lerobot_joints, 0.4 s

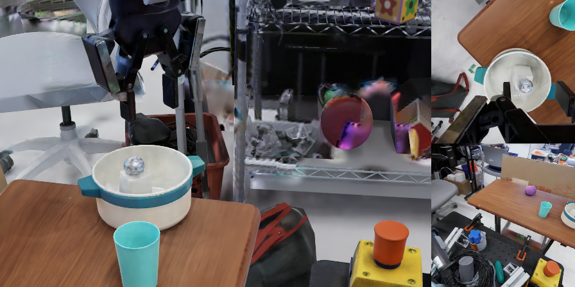R joints -7 15 -18 -117 6 131 9, 537 -237 163, 0 2 -100, 61 79 2, 54. Camera 308 419 487, 20 -86 -47, -97 -23 0
{"j1.pos": -7.3, "j2.pos": 15.4, "j3.pos": -17.6, "j4.pos": -116.6, "j5.pos": 5.9, "j6.pos": 130.6, "j7.pos": 9.4, "grip.pos": 61}

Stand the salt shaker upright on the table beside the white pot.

{"j1.pos": -7.7, "j2.pos": 20.8, "j3.pos": -17.7, "j4.pos": -111.7, "j5.pos": 7.3, "j6.pos": 131.4, "j7.pos": 10.6, "grip.pos": 61}
